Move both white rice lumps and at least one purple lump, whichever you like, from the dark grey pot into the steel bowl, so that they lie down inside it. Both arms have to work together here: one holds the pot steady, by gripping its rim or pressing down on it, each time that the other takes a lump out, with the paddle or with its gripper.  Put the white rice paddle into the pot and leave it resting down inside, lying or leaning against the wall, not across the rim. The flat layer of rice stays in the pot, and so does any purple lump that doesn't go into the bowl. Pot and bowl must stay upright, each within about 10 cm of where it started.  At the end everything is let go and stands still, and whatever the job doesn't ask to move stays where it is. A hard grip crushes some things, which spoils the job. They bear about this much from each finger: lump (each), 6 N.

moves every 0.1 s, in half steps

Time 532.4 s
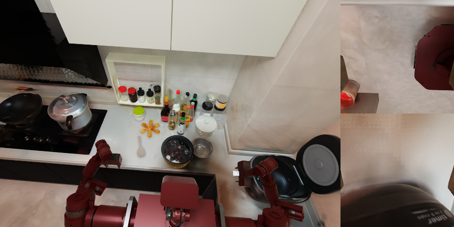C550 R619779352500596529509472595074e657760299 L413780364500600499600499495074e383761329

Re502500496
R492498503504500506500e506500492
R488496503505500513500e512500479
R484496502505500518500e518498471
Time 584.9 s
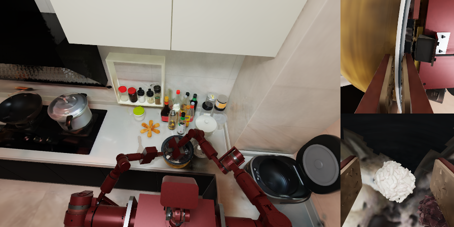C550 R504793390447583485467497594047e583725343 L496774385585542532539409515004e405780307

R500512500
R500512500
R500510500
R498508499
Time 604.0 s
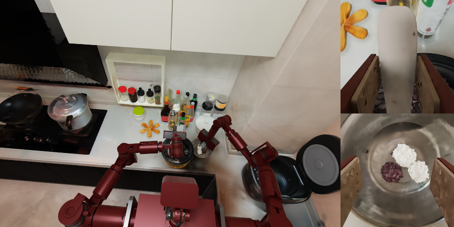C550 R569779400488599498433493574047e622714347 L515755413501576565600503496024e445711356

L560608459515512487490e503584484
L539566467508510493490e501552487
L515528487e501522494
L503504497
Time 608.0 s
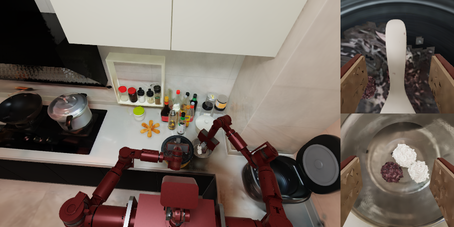C550 R569779400488599498433493574047e622713347 L522772404508578563599498489043e445717355

L499474493
L501480494
L500480496
L498474495e497472507
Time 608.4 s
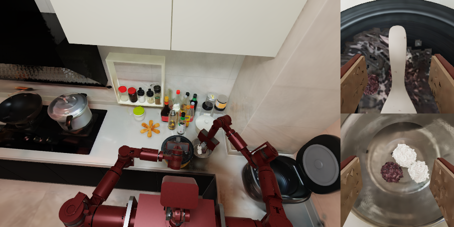C550 R569779400488599498433493574047e622713347 L522768403508578562599498490043e445714356

L499472493e497470507
L500476496
L499490497
hold
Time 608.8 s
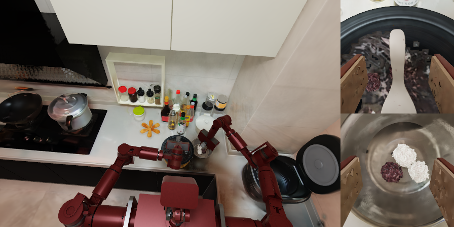C550 R569779400488599498433493574047e622713347 L522764402508578563599498489043e445710357

hold
hold
hold
hold
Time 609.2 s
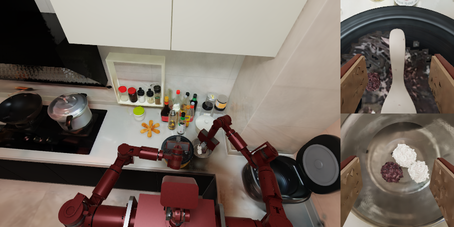C550 R569779400488599498433493574047e622713347 L522764402508578563599498489043e445710357

hold
hold
hold
hold
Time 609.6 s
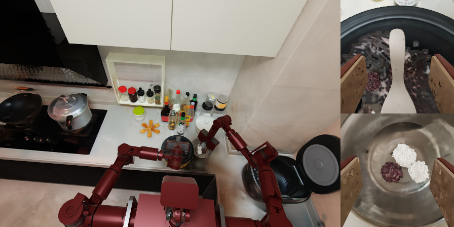C550 R569779400488599498433493574047e622713347 L522764402508578563599498489043e445710357

hold
hold
hold
hold
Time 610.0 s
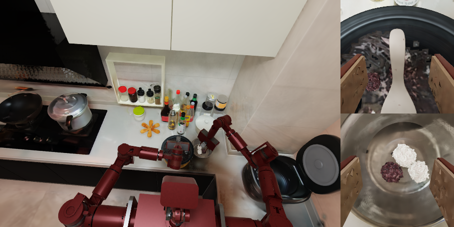C550 R569779400488599498433493574047e622713347 L522764402508578563599498489043e445710357

done
